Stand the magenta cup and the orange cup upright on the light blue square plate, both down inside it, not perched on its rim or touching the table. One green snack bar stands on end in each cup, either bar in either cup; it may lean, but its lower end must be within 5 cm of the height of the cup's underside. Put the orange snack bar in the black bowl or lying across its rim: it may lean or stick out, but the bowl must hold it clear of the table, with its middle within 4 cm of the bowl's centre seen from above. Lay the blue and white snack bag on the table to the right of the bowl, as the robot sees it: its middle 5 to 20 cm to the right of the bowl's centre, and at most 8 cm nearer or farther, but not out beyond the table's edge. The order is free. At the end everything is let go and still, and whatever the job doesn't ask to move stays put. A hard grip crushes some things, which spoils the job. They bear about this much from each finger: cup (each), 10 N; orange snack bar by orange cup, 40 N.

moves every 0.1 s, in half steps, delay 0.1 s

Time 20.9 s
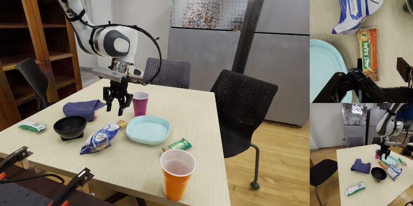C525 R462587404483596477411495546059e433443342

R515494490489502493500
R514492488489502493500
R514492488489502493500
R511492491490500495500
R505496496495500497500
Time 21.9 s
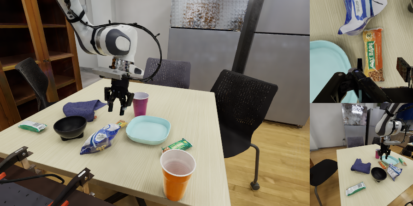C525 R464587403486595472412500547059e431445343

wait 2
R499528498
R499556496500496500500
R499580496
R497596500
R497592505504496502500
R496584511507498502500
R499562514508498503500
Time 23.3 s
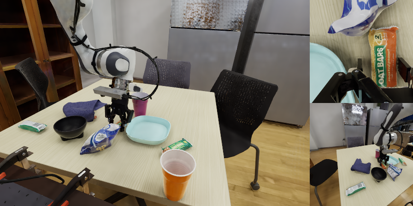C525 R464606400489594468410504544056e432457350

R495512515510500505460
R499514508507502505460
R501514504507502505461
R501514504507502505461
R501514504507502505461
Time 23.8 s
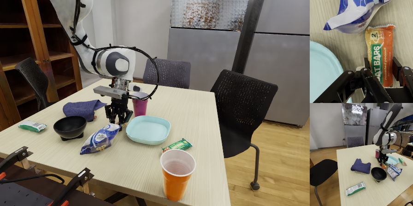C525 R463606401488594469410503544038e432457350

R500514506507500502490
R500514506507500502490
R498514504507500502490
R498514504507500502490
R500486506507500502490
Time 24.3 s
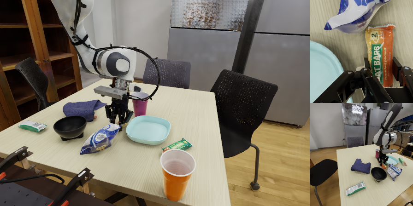C525 R464606401487594470411502545038e433457349

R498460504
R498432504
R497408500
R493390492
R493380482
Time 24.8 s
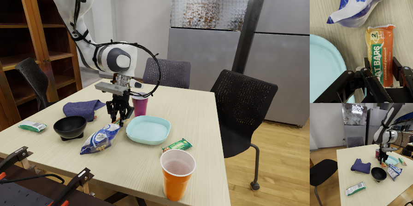C525 R465600404487595473411500545038e433454348

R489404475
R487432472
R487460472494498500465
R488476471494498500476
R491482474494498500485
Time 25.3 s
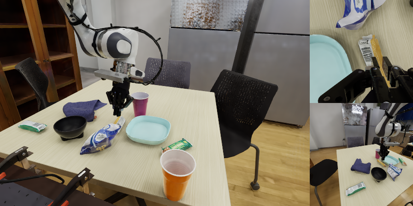C525 R465589405486596474411499545011e433446344

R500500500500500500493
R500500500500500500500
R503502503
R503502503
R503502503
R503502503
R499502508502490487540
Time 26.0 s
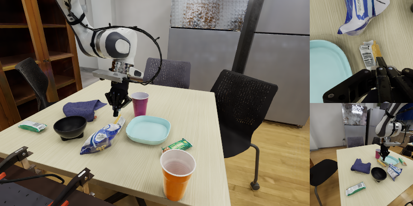C525 R464589403486595473410499545000e432445344

R495504512505482475540
R492504518508476464540
R484506519510472460536
R483504517513472460527
R487500516515474459517
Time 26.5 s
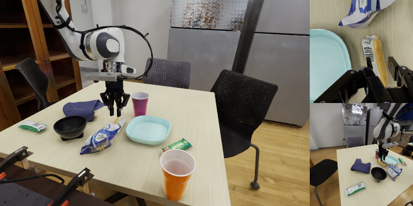C525 R463590405505596474406514532037e424444344

R492500515516476460508
R493498514516476460500
R496500511513482473500
R498504513515484471500
R502508517517482467500
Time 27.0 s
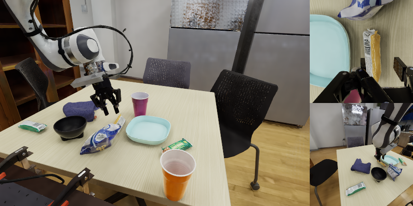C525 R460589407531594484408534519050e409444342

R506508516515486474500
R502510514510490484500
R503510513506496492500
R510506515506498495500
R513504515505498496500
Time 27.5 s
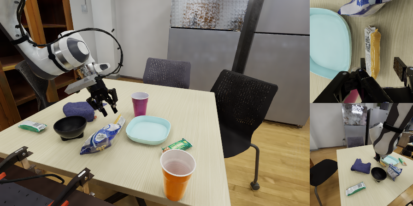C525 R459589407542590490411543515050e400445341

R510504515505498496500
R505506512
R499506508
R498504507
R498502507
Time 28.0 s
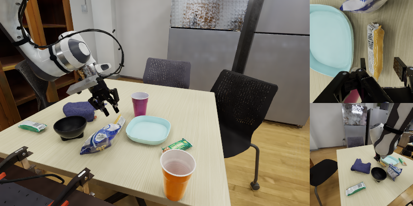C525 R460590408543590492412544516050e400446342

R500500506
R501498504
hold
hold
hold
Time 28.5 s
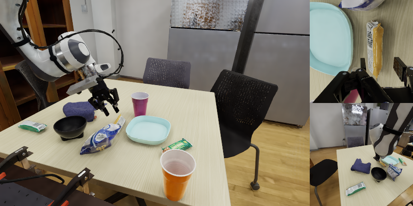C525 R460590409544590492412544516050e400447342

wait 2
R509522495
R518540493
R519540494
R520546499
R515546503
R511546504504502505500
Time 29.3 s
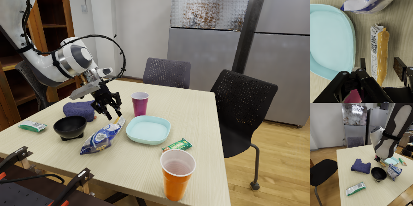C525 R463594407545589491413546515050e400451344

R505536506504502505500
R504532505502502506500
R502528506502502506500
R500526506504502507500
R500526506504502507500
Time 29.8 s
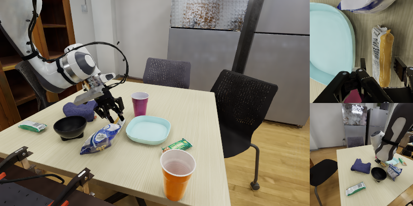C525 R466600407546588491413547515050e401455346

R501526504504502507500
R501526504502502506500
R500524503502502506500
R497520505504502505500
R494516505505502506500
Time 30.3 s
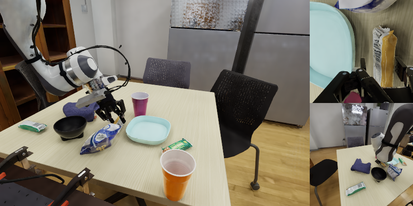C525 R467602407546588491413547515050e402457348

R493512504504502507500
R493510504504502507500
R493508504502502506500
R493508504502502506500
R493506504502502506500
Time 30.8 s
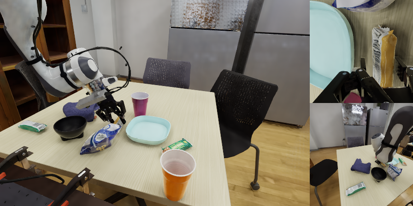C525 R468603407545589491413546515050e402457348

R493506501
R493506501
R493506501
R493506501
R493506501
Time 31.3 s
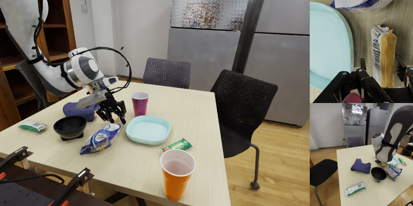C525 R468603407544589491412545517050e403457348

R493506501
R493506501
R493506501
R493506501
R493506501500498503460
R493506501500498503460
R494506500498498501460
R502502496500498500464
R505500496499498498474
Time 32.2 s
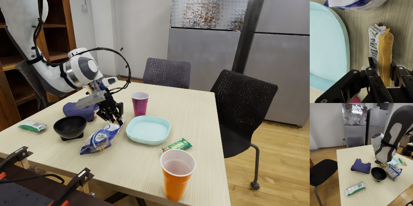C525 R466604408543590492412544517024e404457348

R505500496499498498478
R503500497499498498478
R503500497499500498478
R503500497
R503500497
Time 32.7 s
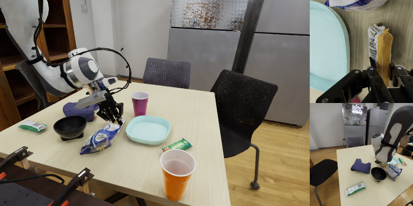C525 R466604408543590492412544517022e404457348

R503500497
R503500497
R503500497
R503500497
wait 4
R499472498
R496446498
R493420498
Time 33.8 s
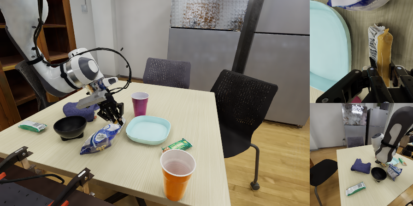C525 R467604408544590492412545517021e403457348

R488400495
R481386493
R478380487498500507490
R480406483498500507490
R483434480497500505490
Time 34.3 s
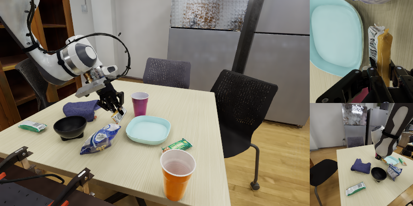C525 R468590410545589493413546518021e401450344

R486460480497498505490
R490474482
R490478485
R491478489
R491478492
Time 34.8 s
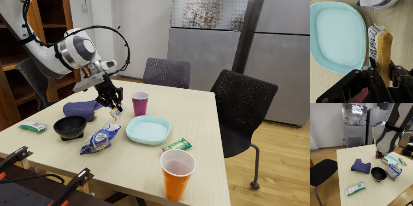C525 R467586408544589492412545517021e402445341

R490482495
R493488495
R496496498
hold
R498506501
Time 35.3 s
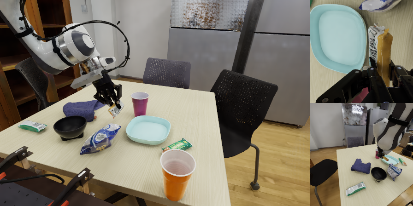C525 R466583407543590492411544516021e403441339

R500508503
R503506503
R504506505
R505504503
R504504505
R504504505
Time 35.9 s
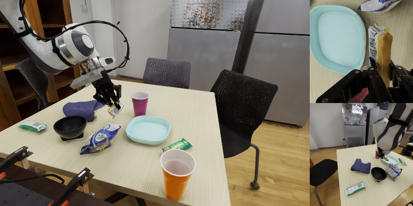C525 R465583407543590492411543516021e403441339

R502504506
R502504506
R502504506
R502502506
R502502506
R501502504
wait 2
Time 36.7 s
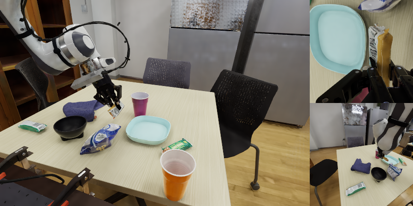C525 R466584407543590492412544516021e403442340

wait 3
R474484491499496498490
R450470482497492500490
R431458472496490501490
R414458458493488501490
R409462446493488501490
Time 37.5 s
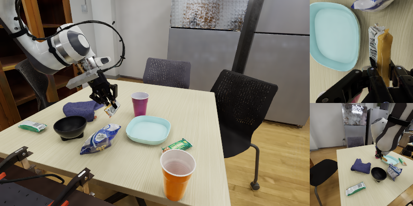C525 R460583408544590493411544512021e400441338

R407468438493490501490
R435474445494494502490
R438478446493492501490
R436478444493492501490
R425478443493490501490
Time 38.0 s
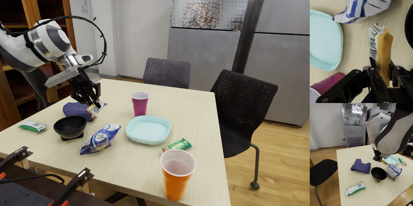C525 R444581403544590494410544505021e394436332

R441478450494492500490
R437480448494492500490
R436484447493492501490
R437484448493492501490
R443498452494494502490
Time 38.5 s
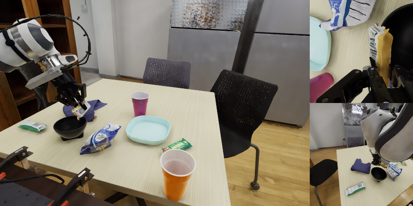C525 R431581397545589494411545498021e389434327

R454510455496496501490
R468516459
R484518469
R493520477
R500522484
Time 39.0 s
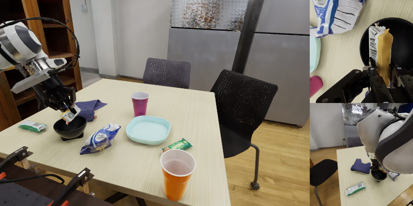C525 R424583393544589493410544495021e387434325

R502522487
R501524492
R500524494
R500524494
R500518497
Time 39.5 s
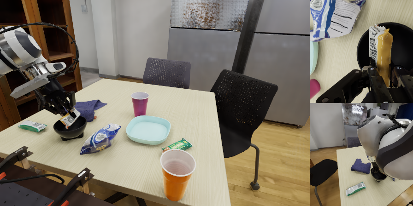C525 R424587391545589493411545494021e385436326

R502512499
R500512497
R499510496
R499510496
R499510496
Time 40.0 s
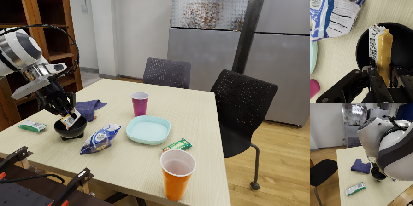C525 R424587391545589493411545494021e385436327

R498510494
R498508494
R496506493
R498506494
R498504494
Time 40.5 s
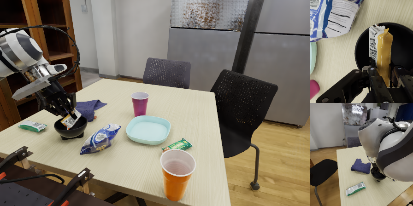C525 R424588391545589494411544495021e385437327

R498504494
R498504494
R498504494
R498504494
R498504494
R498504494
R498504494
R498504494
R498504494498498501523
R498504494498498501523
R498504494498498501522
R503496500500498500513
R505490506
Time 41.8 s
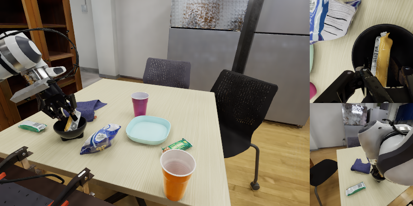C525 R423590390544589493410544494041e384438328

R505486506
R505486506
R504486505
R500488503
R497490500
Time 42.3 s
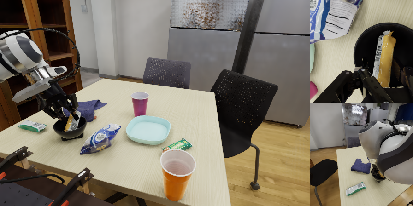C525 R424590391544589493410544494043e384438328

R497492497
R499496496
R493470495
R486444496
R480422496
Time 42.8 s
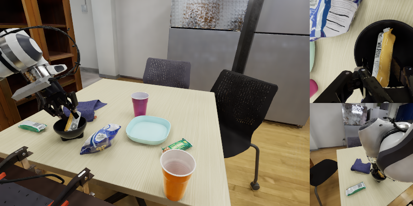C525 R423588392544590494410544495043e385436326

R478408493494498500500
R500416479490496503500
R522428468485494505500
R554454456480490507540
R574472448477488507540
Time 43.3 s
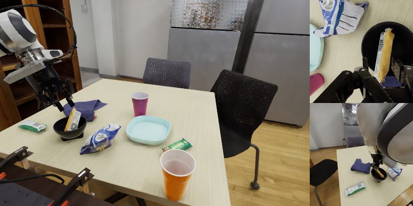C525 R422574390542590492410542491045e390427320

R578486449477488507540
R583492450475490505530
R582494451474488507521
R583496453474488507512
R559496468481492506500
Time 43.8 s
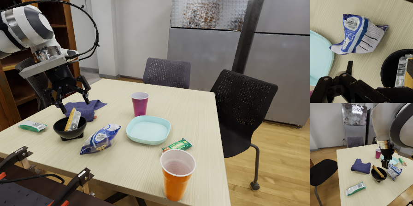C525 R438573381539590481409535479086e399423319

R558496466480492504500
R561496464477490504500
R570498459475488505500
R555498472481492503500
R561498469481492503500
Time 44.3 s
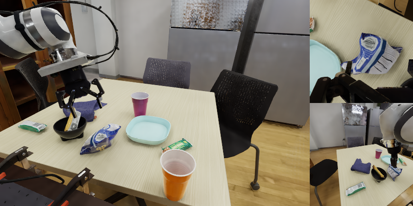C525 R450573373536588471409527469087e405422321

R564500467477492501500
R574500460474490501500
R559502473482494500500
R566504475480494498500
R573506472476492497500
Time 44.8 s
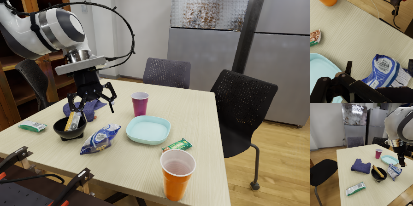C525 R462572365535586462410520462087e410423323

R586506468473490497500
R571506481479492494500
R577506482479492494500
R582504479475492492500
R594504472472492492500
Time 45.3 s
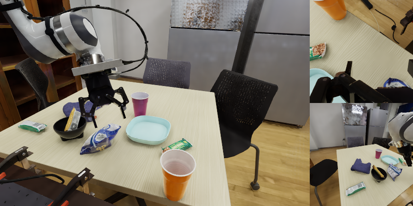C525 R473573358535581454411513456087e414425326

R578504483478494493500
R584504481477494491500
R587504478475492490500
R597504472472492489500
R579504482478494490500
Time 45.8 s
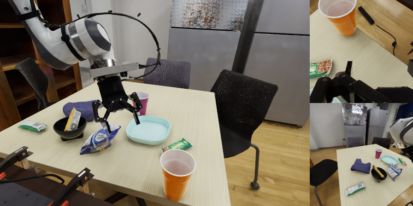C525 R485573351537574445413507451087e417429331

R584504481478494490500
R590502479475492490500
R594502475474492488500
R582502482478494490500
R575504486480494488500
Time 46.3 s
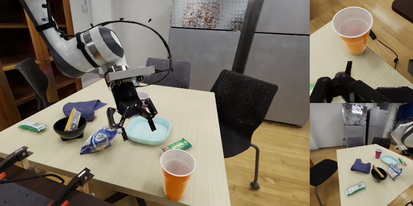C525 R498573344541566437415503448087e419434336

R567502490481494490500
R562502492482494489500
R557502493484496490500
R551500495487496490500
R547500499487496490500
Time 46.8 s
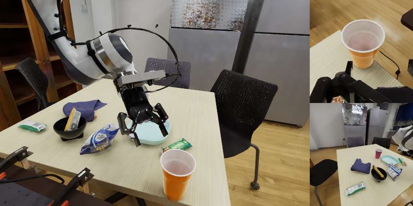C525 R506574339543560433416500446087e421439340

R543500500489496491500
R539500503489498491500
R538500502489498491500
R538500502491498492500
R535500504491496492500
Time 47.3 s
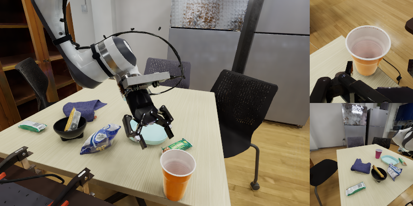C525 R510574337545557431416499445087e422441342

R529500507493498492500
R523500509493498492500
R522500510495498494500
R519500510495498494500
R519500510495498494500
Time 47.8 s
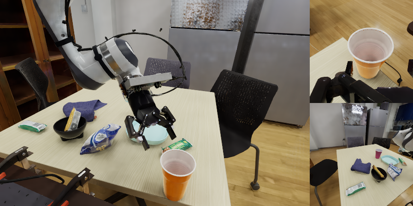C525 R512574337545556430417499445087e422442343

R518500508496498495500
R511502507
R505504503
hold
R496502501
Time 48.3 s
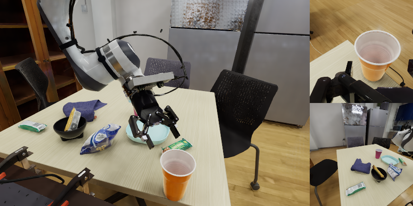C525 R515574338547553430417499444087e423444344

R494500500
R494500500
R496500498
hold
hold
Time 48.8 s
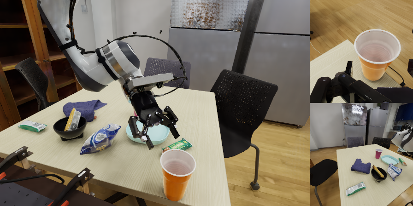C525 R514574338547553430417499444087e423445344

hold
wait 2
R502526493
R508556485
R514570483
R524588482
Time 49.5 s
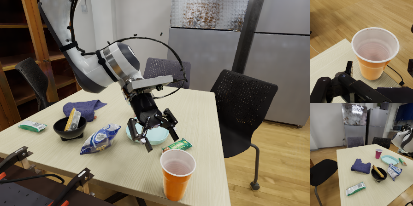C525 R514577337546553429417499445087e424446345

R531600484
R532596488
R540576476
R548554464
R550534460
